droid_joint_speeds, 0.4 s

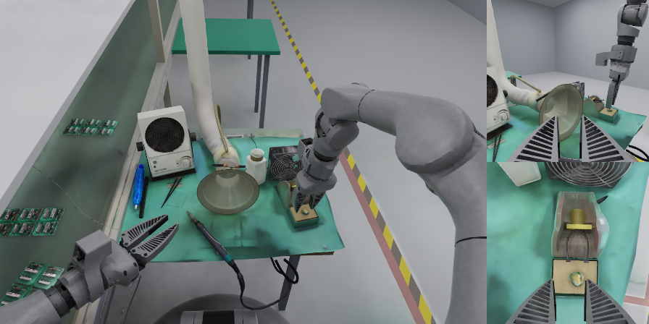R joints 26 -22 -146 -56 136 -59 -1, 616 -249 72, 13 2 -99, 25 -97 1, 40. L joints 117 15 -17 -138 -17 23 -43, 468 115 192, 74 -65 -14, -66 -75 0, 29. Camera 14 -24 816, 73 -5 -68, -4 -100 3

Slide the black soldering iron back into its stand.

[0.30, -0.39, 0.00, -1.04, 0.00, 0.61, -0.37, 0.63, 0.00, 0.00, 0.00, 0.00, 0.00, 0.00, 0.00, 0.75]
